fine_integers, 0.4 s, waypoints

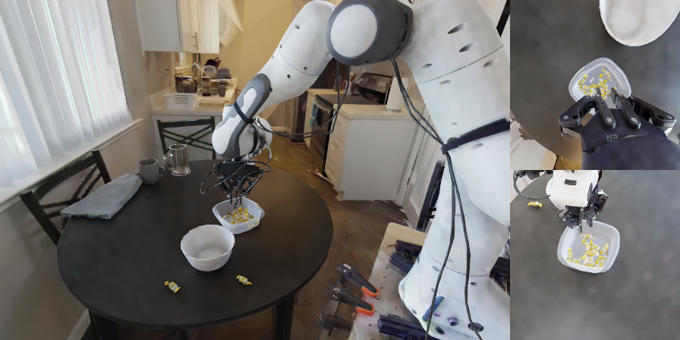R 613 -42 116, 0 0 -100, 86 52 0, 29. Camera 118 559 594, 52 -75 -42, -82 -58 2
61277,-4208,11551,15448,27304,-1,2914

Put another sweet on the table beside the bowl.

61480,-4573,3945,14941,27696,-13,2926
